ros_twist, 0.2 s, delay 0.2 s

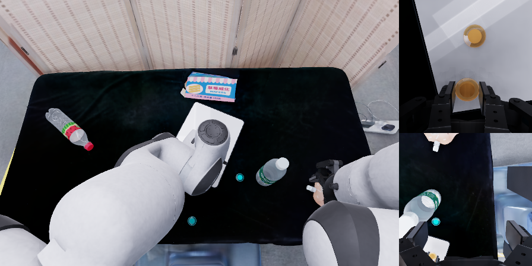R 335 -258 323, 2 0 -100, -100 2 -2, 85. L 461 -19 57, 1 0 -100, 86 -51 1, 27. Camera 250 -10 863, 39 4 -92, 8 -100 -1

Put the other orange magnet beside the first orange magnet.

right_twist: {linear: {x: 0.000, y: 0.000, z: 0.000}, angular: {x: 0.00, y: 0.00, z: 0.00}}
right_gripper: {position: 0.085}
left_twist: {linear: {x: 0.019, y: 0.012, z: -0.017}, angular: {x: 0.00, y: 0.00, z: 0.01}}
left_gripper: {position: 0.000}
